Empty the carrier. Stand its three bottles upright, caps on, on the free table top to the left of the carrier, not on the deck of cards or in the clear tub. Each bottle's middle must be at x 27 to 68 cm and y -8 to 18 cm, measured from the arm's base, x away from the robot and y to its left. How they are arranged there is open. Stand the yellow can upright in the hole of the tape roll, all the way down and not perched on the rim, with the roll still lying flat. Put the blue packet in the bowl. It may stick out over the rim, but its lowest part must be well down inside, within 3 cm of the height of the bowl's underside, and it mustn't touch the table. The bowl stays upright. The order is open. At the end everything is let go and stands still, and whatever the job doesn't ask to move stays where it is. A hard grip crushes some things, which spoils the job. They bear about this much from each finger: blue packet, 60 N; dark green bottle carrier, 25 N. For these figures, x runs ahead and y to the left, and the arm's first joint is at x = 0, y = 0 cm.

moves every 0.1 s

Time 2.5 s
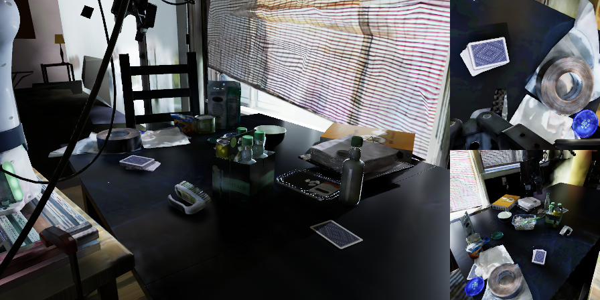C520 R427508498469595498420475555087e388414400

R512504493499506499500
R523508487498513498500
R545516474496525496500
R563522464495534493500
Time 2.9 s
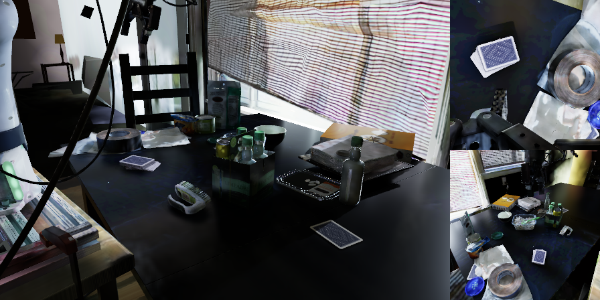C520 R435511494470595500429478567087e388414400

R574526457494539492500
R576527454494541492500
R575527454493542492500
R574527455493543491500
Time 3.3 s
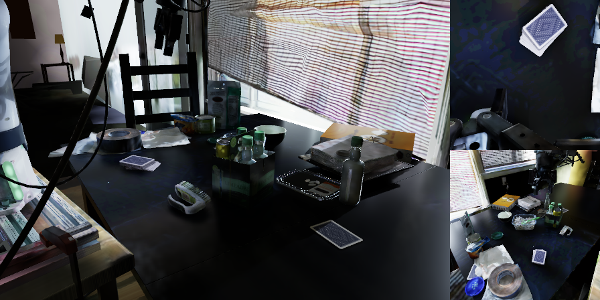C520 R458519481478597505461486591087e390414399

R575528457492543491500
R575528457492543492500
R576529457493543492500
R577529457493543492500
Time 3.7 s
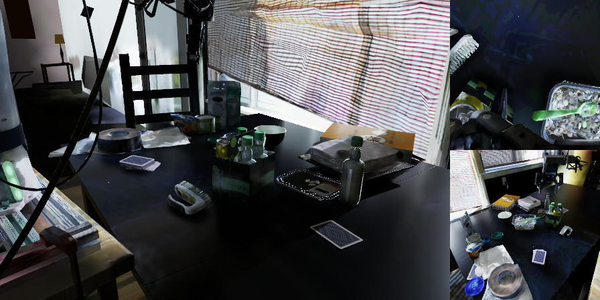C520 R480527468489599506503494600087e396415402

R578528457492543492500
R579527459492542493500
R570522467493536494500
R561519473494530495500
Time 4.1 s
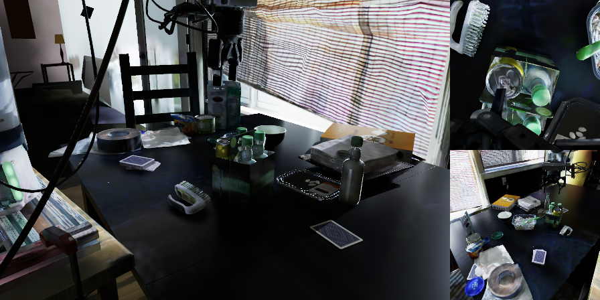C520 R500535455497600503542499591087e405416406

R541511485496519497500
R526505494497511498500
R515500499498505498500
R510497500498503498500
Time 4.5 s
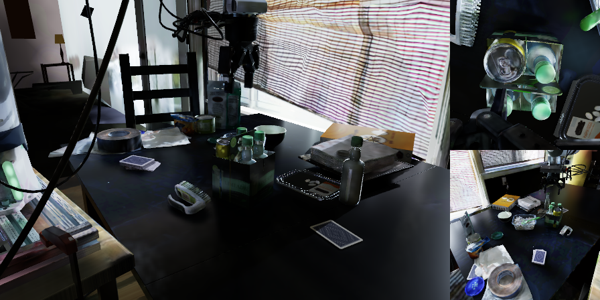C520 R506538452498600501552500585087e410418409

R508496499498502498500
R507497499
R506498500
R504499500
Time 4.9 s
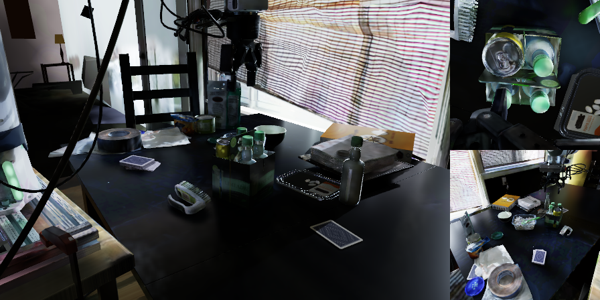C520 R508537452500600500554500584087e410418409

R502500501
hold
hold
hold
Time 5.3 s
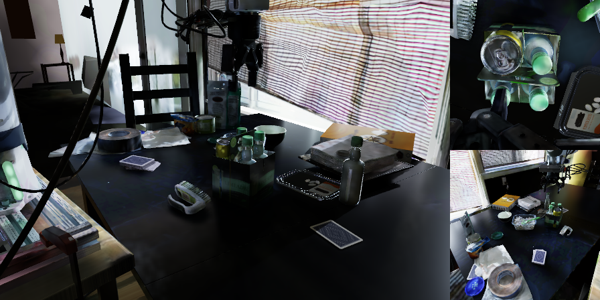C520 R509537452500600500554500584087e410418409

hold
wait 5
R499511498500501500460
R499523497500503500460
R498538495501505500460
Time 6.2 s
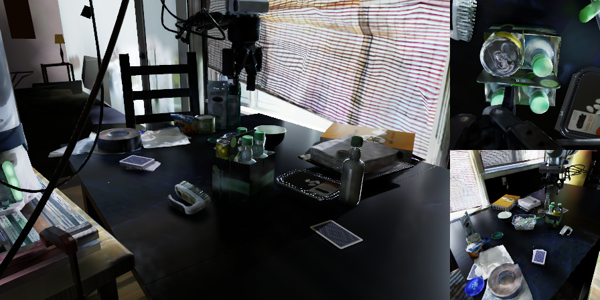C520 R509539452500600499555501584070e412419410

R498550494501506500470
R498553494501504500480
R498551496502503500490
R498543498502502500500
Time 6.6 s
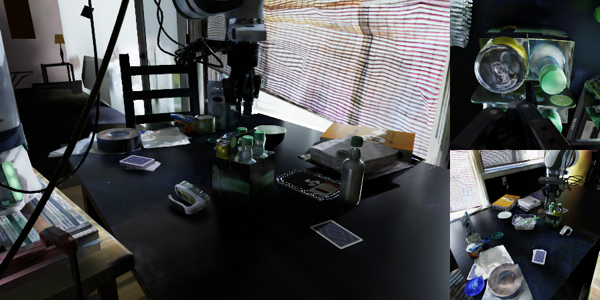C520 R508554451500600497557502582045e418422414

R498537499503502500500
R498523500503502500500
R498513500503502500500
R498505501503501500500
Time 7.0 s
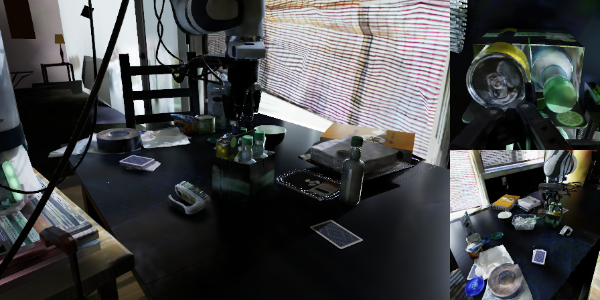C520 R508561451500600497558503582045e422424417

R498501501504501500500
R498500501504501500500
R498500501504501500500
R498500500
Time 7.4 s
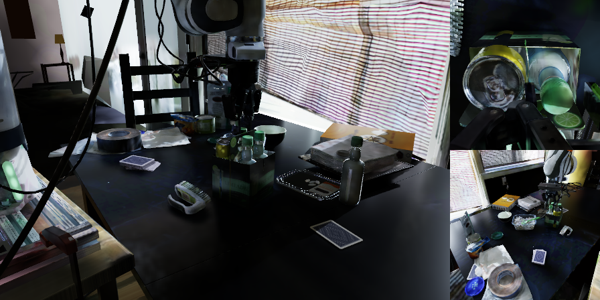C520 R509561451499600499559501581045e422424417

R497500498
R497500498
R497499498
R498498500
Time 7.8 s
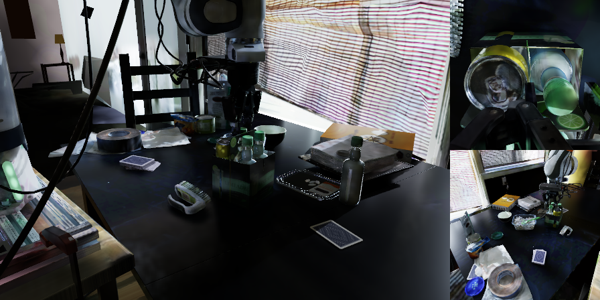C520 R508562451499600500559500581045e422424416

R498497501
R499497501
R499497501
R499499501
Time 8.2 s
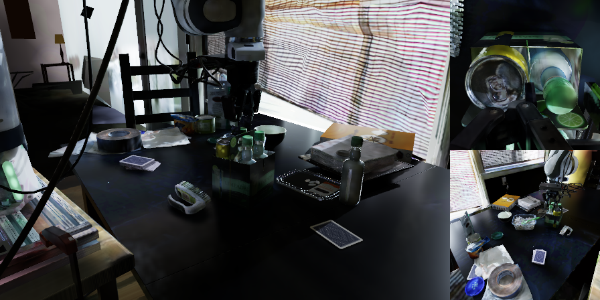C520 R508561451500600500558500581045e422424416

hold
hold
hold
hold
hold
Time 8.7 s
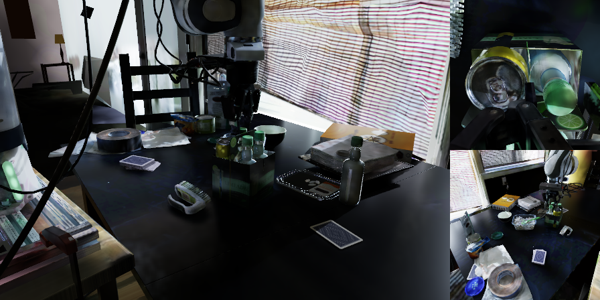C520 R508561451500600500558500581045e421424416

R500500499499500500460
R500500500499500500460
R500500500499500500460
R500500500499500500468
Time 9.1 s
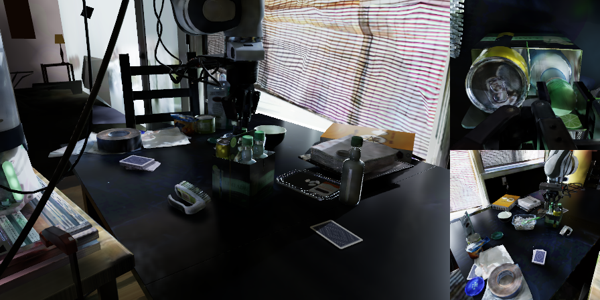C520 R508561451500600500558500581026e421424416

R500500500499500500474
R500500500499500500474
R500500500499500500474
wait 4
R500486499
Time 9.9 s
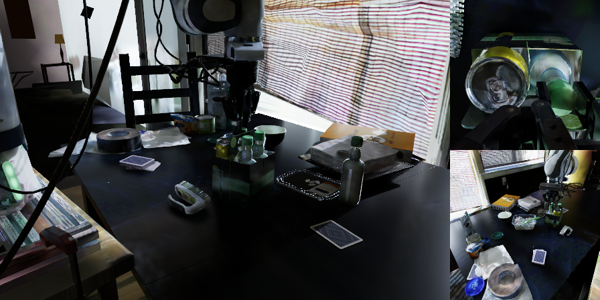C520 R508561451500600500558500581026e421423416

R500472499
R501444499
R501419499
R501402499
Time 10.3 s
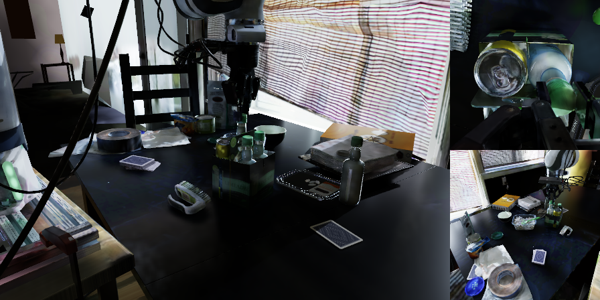C520 R508549451499600499558502582026e416421412

R501394498
R496397504
R492403511
R478433534
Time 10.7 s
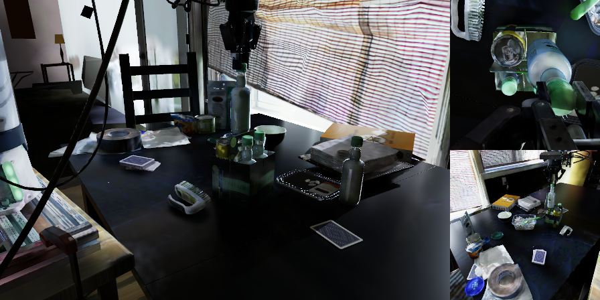C520 R506519453500600500558500581026e404416405

R466460554
R456488570
R452503577
R452517576
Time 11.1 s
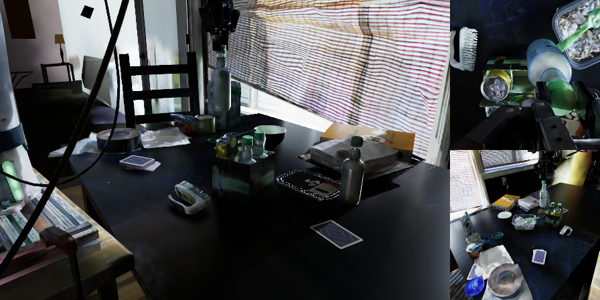C520 R492513473500600499558501581026e399415405

R454525572
R464545562
R474562554
R487579536
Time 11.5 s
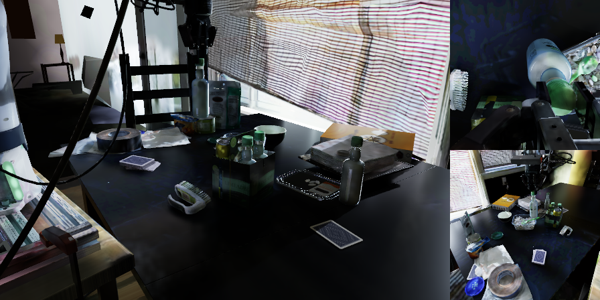C520 R478525491500600498558502582026e401416411

R496590523
R503589512
R506583507
R506563505
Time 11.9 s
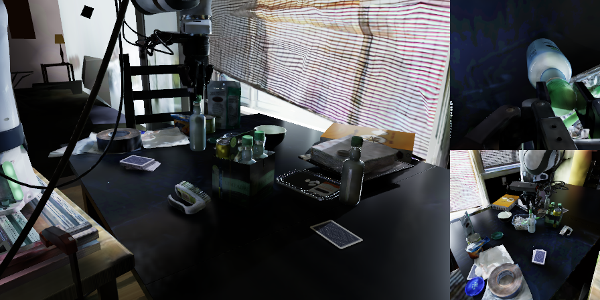C520 R476551494499600498558503582026e409420421

R506545505
R504528503503501499490
R503518501503501498490
R503509501503501498490
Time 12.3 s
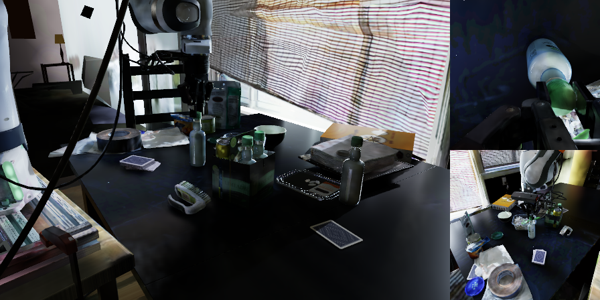C520 R476561493499600498558503582026e414423426

R503504501
R504501502
R505501502
R504501502502501499528
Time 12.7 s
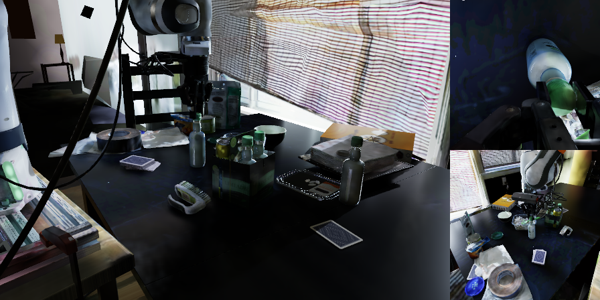C520 R476562493499600498558502582026e414424426

R504501502502501499528
R504501501501501499528
R502501500501501500520
R501502500501500500511
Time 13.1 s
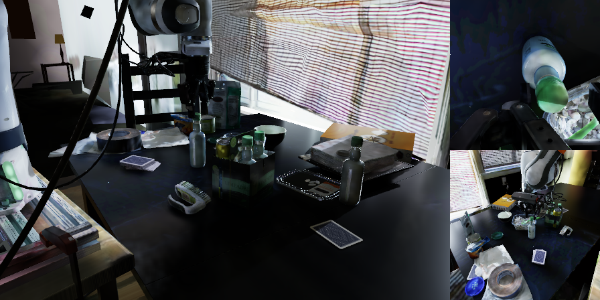C520 R477561494500600500558500581053e414424426

R499502500
R498502500
R498501501
hold
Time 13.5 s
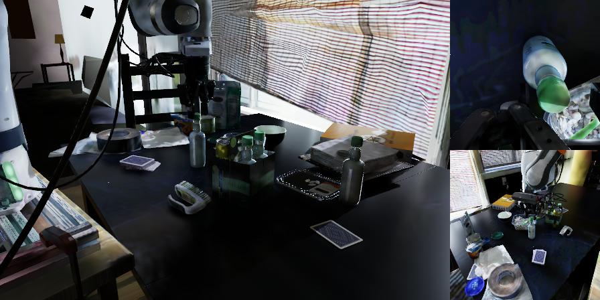C520 R477562494500600500559500581054e414424426

hold
hold
hold
hold
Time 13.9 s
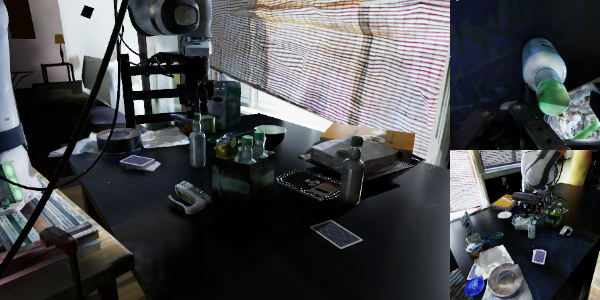C520 R477562494500600500559500581054e414424426

hold
hold
hold
hold
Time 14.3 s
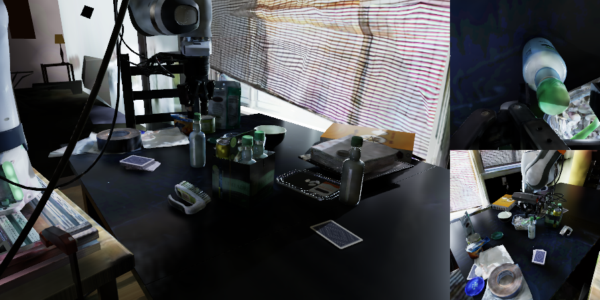C520 R477562494500600500558500581054e414423425

R501486500
R501471500
R506448491
R509428480
R520438454499501501491
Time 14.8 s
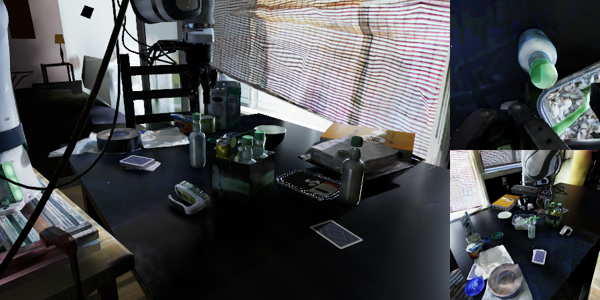C520 R480551492501600501558498581053e410421421

R529456433499501501491
R535479416498501502494
R536495409498501502500
R535501409498500502500
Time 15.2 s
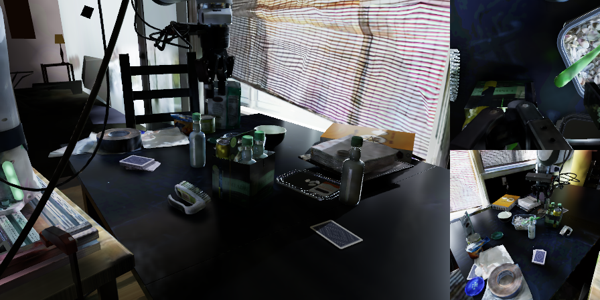C520 R493543470501600501559499581045e407418412

R534502412
R534500416
R535499417
R530498431
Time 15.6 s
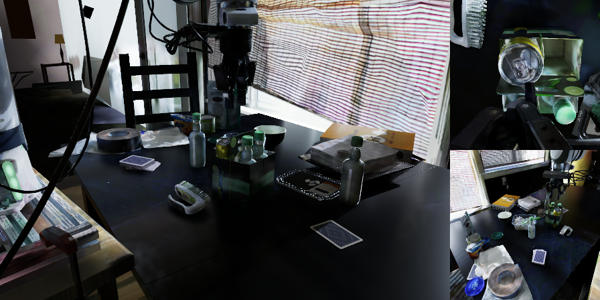C520 R505544444501600500559500581045e409418408

R525499444
R516499468
R510499486
R506500498
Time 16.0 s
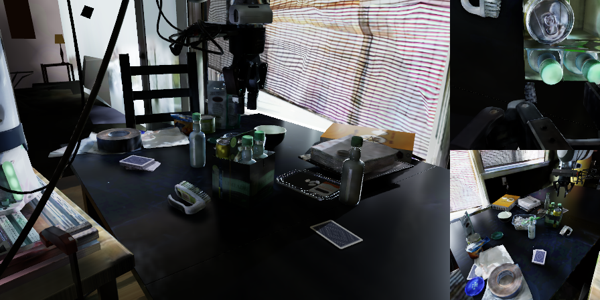C520 R510544433501600501559499581045e410418405

R504500501
R503501501
hold
hold
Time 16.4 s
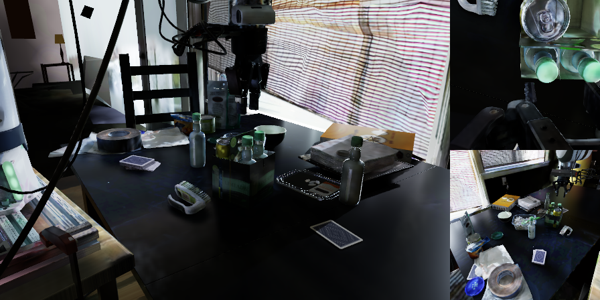C520 R511544434501600500558499581045e411418406

R499499498
R499498498
R499498498
R498499499
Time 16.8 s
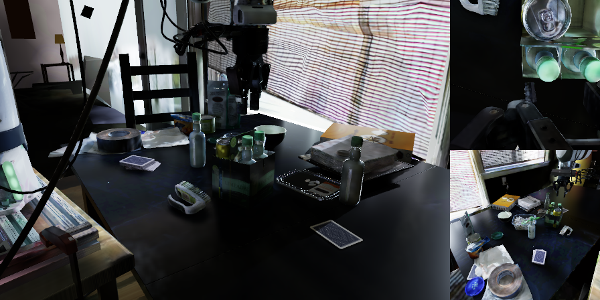C520 R511544433500600500558500581045e412418406

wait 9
R499511499
R499523499
R500538499
R503550500
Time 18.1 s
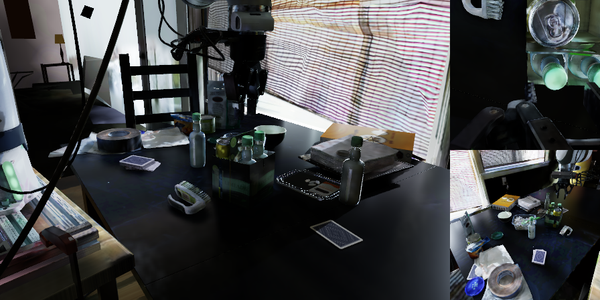C520 R509549433499600499559501581045e414419407

R505551501
R506547501
R507532501
R508519501
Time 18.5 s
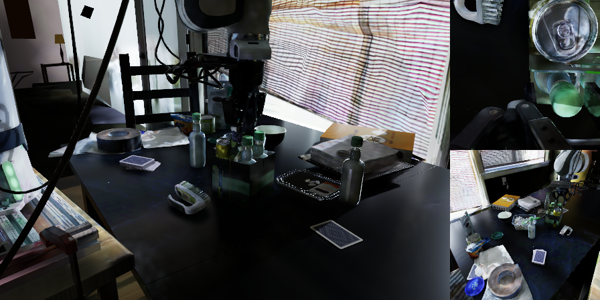C520 R509560433498600499559502580045e420422411

R508509501
R508503501
R508502501
R508502501
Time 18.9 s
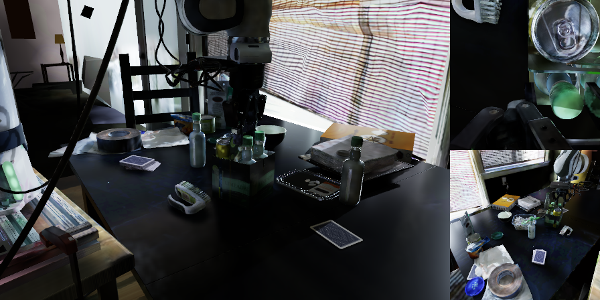C520 R509561433499600499559501581045e421422411

R506503501
R504503501
R502504501
R501503501
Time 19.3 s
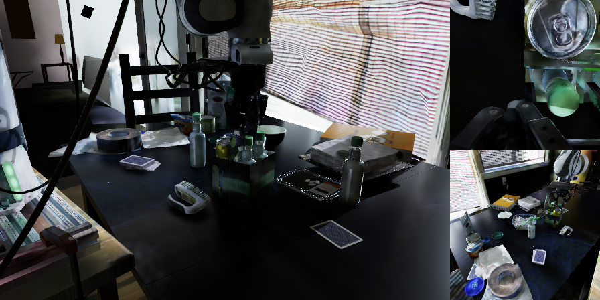C520 R510562433500600500558500581045e421422412

hold
hold
hold
hold
hold
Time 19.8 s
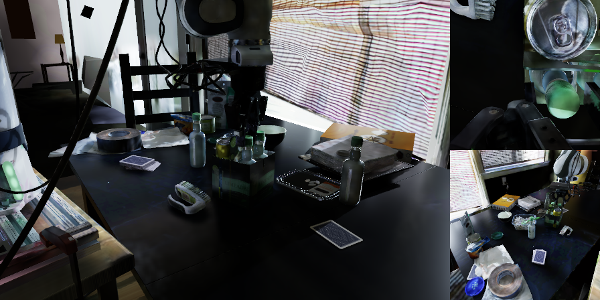C520 R511562433500600500558500581045e421423412

R501499500500501501460
R500499500500501501460
R500499499500501501460
R499500499499500501468
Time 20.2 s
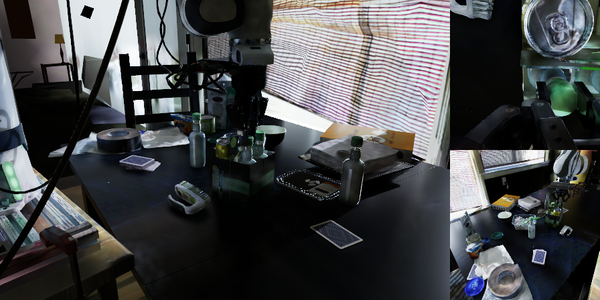C520 R511562433500600500559500581026e421423412

R499500499499500501474
R499500499499500501474
R499500499499500501474
hold
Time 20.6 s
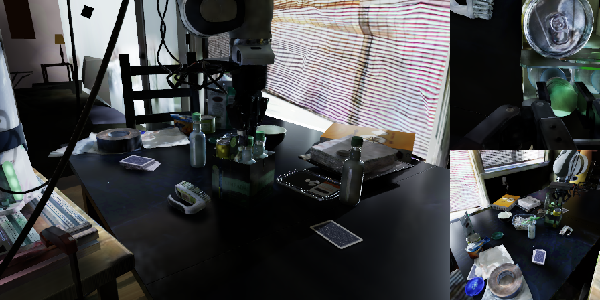C520 R511562433500600500559500581026e422423412

hold
hold
R498500499
R498486499
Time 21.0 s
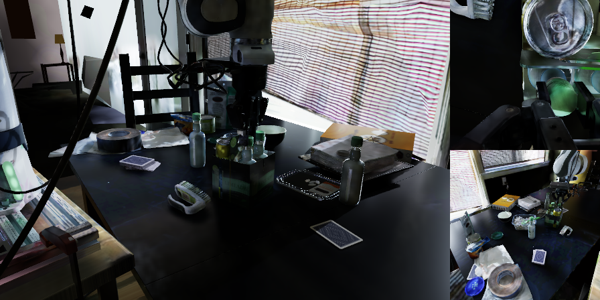C520 R511562433499600500559500581026e421423412

R498473499
R499446499
R499421499
R499401500
